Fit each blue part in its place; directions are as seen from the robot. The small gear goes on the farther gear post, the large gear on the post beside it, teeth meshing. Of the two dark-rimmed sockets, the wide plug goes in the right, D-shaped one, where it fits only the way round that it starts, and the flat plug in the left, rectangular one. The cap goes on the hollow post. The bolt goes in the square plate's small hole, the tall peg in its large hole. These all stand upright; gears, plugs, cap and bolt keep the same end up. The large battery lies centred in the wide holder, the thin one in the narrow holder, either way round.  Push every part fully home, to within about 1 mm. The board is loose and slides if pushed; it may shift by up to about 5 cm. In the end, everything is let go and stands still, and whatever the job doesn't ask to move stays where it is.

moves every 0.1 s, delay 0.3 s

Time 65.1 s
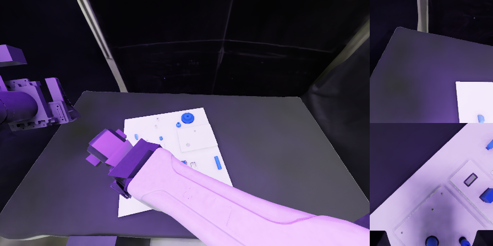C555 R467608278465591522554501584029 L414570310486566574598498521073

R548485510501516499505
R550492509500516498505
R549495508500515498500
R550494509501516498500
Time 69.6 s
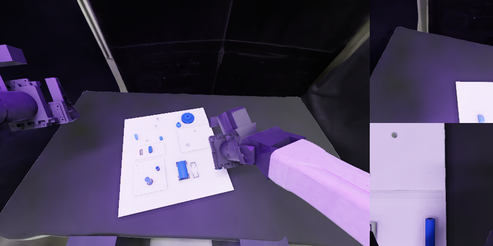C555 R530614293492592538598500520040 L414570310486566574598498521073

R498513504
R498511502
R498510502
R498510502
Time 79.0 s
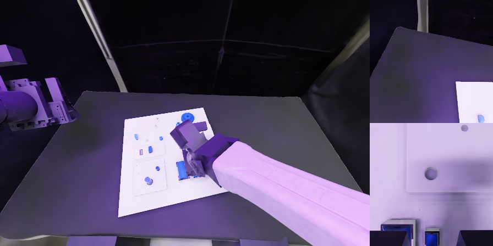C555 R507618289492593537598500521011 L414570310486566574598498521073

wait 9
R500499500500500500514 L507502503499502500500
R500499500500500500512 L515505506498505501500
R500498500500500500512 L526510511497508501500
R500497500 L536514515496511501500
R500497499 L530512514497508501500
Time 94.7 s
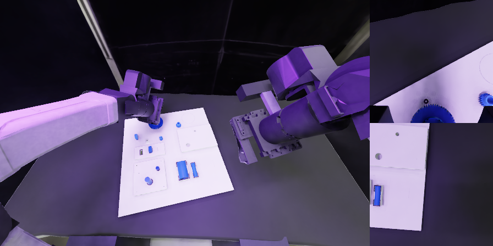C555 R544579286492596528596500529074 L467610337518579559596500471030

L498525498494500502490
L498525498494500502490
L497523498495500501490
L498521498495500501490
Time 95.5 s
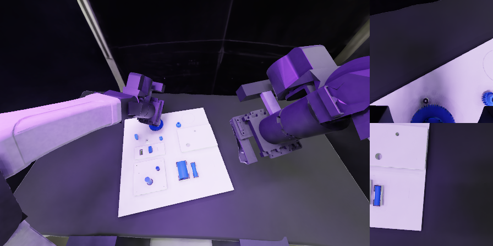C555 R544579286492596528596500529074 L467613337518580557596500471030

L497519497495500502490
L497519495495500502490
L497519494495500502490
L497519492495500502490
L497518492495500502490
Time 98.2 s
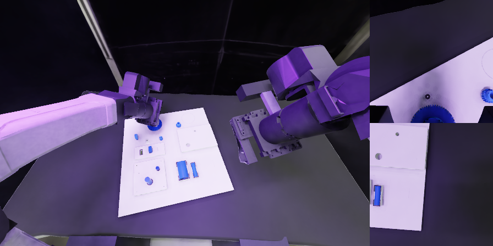C555 R544579286492596528596500529074 L466611335518580557596499471030

L500502500
L500503500
L500504500
L500505501499500500490
L500505501
L501506502
L501507503
L501508504
L502510506
L502511505498500500490
L502512505
L502514505
L501516503497500501490
L501518503497500501490
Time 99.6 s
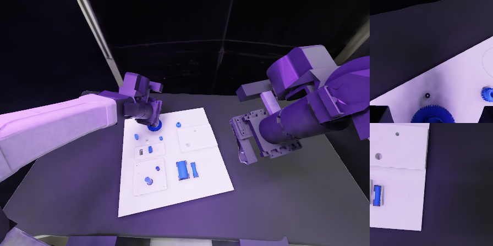C555 R544579286492596528596500529074 L466611335518580557596499471030

L501518504497500501490
L501518504497500501490
L501518504497500501490
L502517504497500501490
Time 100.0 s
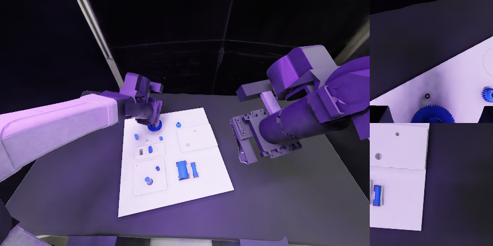C555 R544579286492596528596500529074 L466612335518581556596499471030

L502519504497500501490
L501519503497500501490
L501517502497500501490
L501516501497500501490
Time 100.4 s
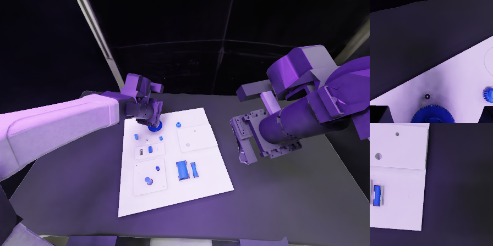C555 R544579286492596528596500529074 L466613335518581556596499471030

L500516501497500501490
L500516502497500501490
L500514501
L500507501
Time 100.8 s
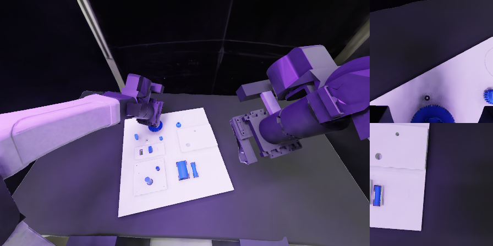C555 R544579286492596528596500529074 L466614336518581556596499470030

hold
hold
L500500500500500500516
L500499500500500500516
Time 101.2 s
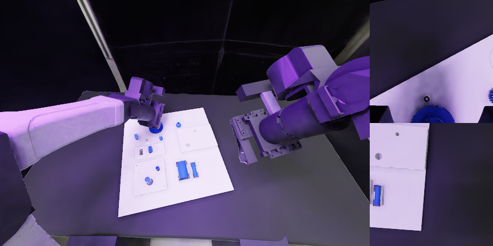C555 R544579286492596528596500529074 L466617336517582554596499470030

L500498500500500500515
L500496500
L500490500
L500485500
L500479499
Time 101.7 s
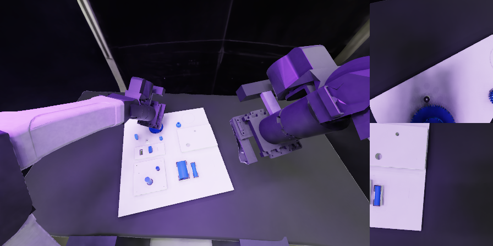C555 R544579286492596528596500529074 L466617336517582554596499470045

L499474498
L506473496498502501500
L512472495496504502500
L526477495494506502500
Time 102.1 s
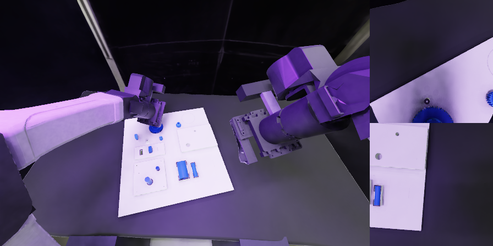C555 R544579286492596528596500529074 L466614337517583554596499470045

L535488492492508503500
L532502486490507504500
L526510482488506505500
L518510483488504505500
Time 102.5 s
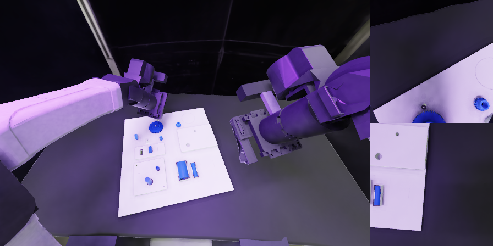C555 R544579286492596528596500529074 L473604340519582553594500466045

L516504489491503504500
L513501491493502503500
L510500491494501502500
L510501491495502502500
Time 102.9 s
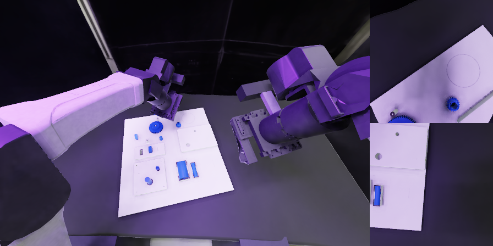C555 R544579286492596528596500529074 L482607337520588544591500459045

L510502491495502502500
L509502492495502502500
L509501493495502502500
L509500493495502502500
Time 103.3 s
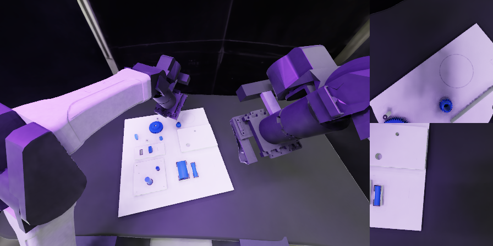C555 R544579286492596528596500529074 L485607337519590540590500457045

L507500493496502501500
L504501493497501501500
L502501493497501501500
L501501494
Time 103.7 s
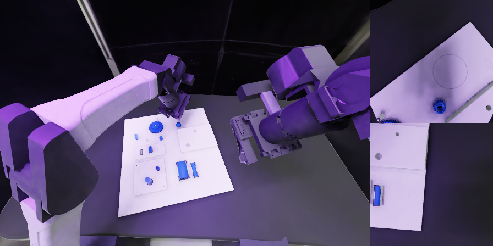C555 R544579286492596528596500529074 L488607337519591537589500455045

L502500496
L502500496
L502500497
L502500498
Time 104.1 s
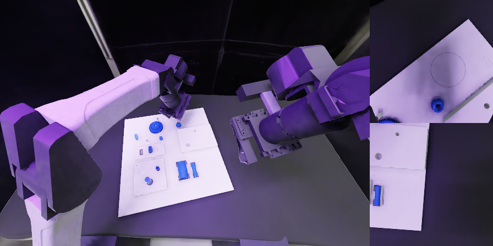C555 R544579286492596528596500529074 L488607336518592535589500455045

L502500499
hold
hold
hold
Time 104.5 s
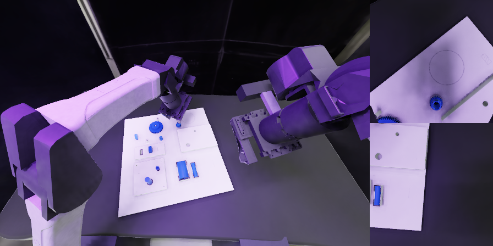C555 R544579286492596528596500529074 L488607335518592535589500454045

L503508503
L505515505
L506515506
L507515508
L507511509
L507508510503500498500
L506505510504500497500
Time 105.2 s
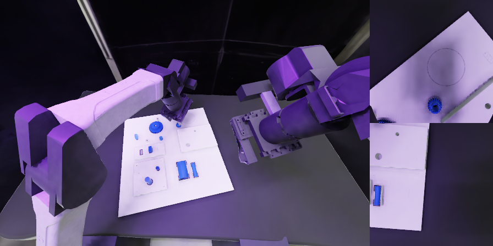C555 R544579286492596528596500529074 L489612335517593532589500454045

L506505510504500497500
L505506509503500498500
L504509507
L503511506
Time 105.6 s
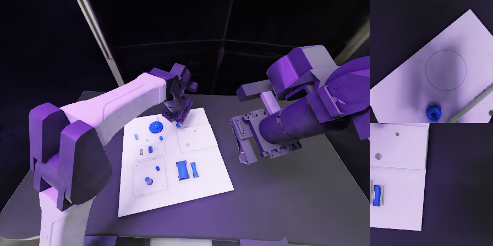C555 R544579286492596528596500529074 L490614336517593533589500454045

L503510506
L503505506
L503501506503500498500
L503499505503499498500
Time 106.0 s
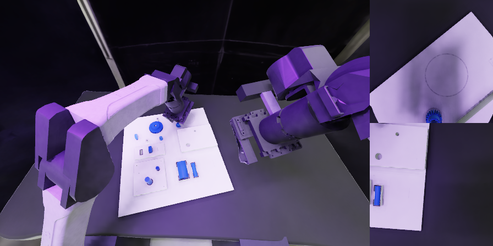C555 R544579286492596528596500529074 L490617337517593533589500454045

L503499505
L502500503
L501500503
L501500502
